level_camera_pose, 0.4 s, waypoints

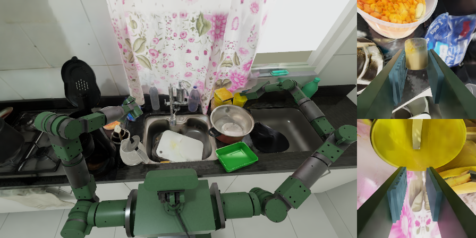R 423 730 808, -48 69 54, -75 0 -66, 22. L -366 770 670, -39 82 43, 36 -29 89, 23. Camera 1122, -2 78 63, 100 2 0
R606682452452569554425500434022 L408692418461582543536471589023

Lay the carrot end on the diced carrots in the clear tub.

L386689415451582530523479595000
